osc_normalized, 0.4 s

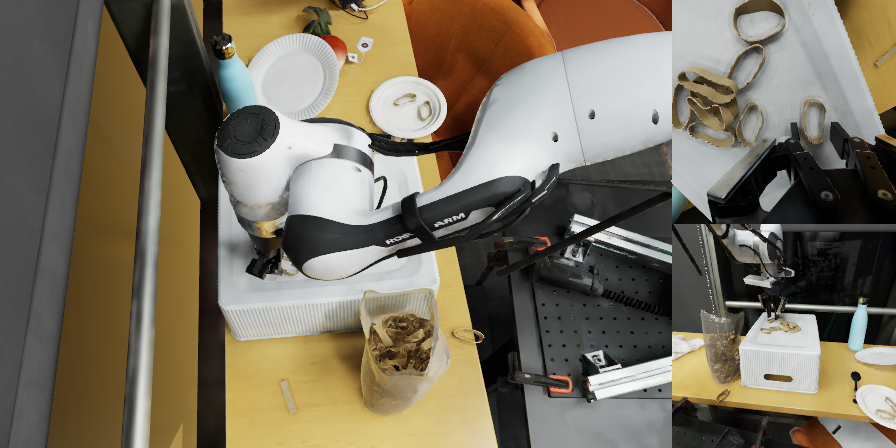R 755 2 179, -1 1 -100, 35 94 0, 39. Camera 640 332 985, 4 -44 -90, -100 -6 -1

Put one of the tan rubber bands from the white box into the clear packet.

[-0.002, 0.004, -0.060, 0.000, 0.000, 0.000, 0.13]
